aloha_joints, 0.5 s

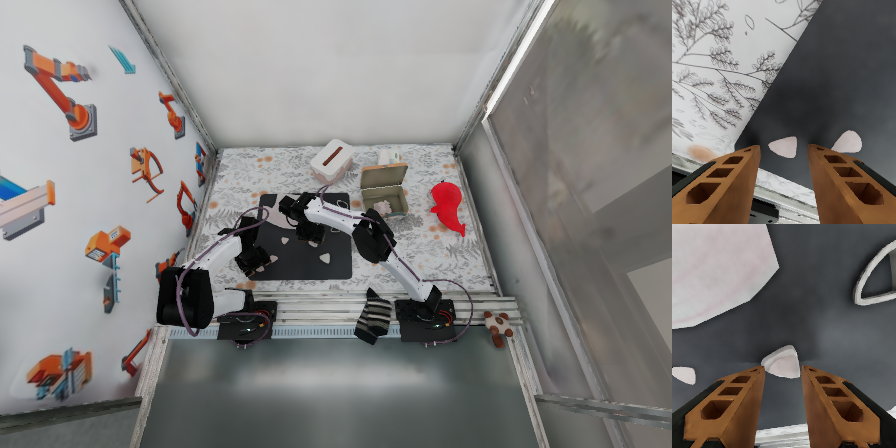R joints 57 141 123 -74 0 70, 260 87 26, -1 -3 -100, -25 -97 3, 34. L joints -7 70 32 -52 -1 -42, 156 285 18, -2 0 -100, 58 -81 -1, 45. Camera -177 -15 954, 48 1 -88, -1 -100 -2
[-0.118, 1.227, 0.555, -0.907, -0.026, -0.726, 0.46, 0.987, 2.455, 2.149, -1.288, 0.007, 1.221, 0.35]

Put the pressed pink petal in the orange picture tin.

[-0.114, 1.215, 0.553, -0.904, -0.026, -0.720, 0.46, 0.988, 2.452, 2.157, -1.290, 0.004, 1.220, 0.34]
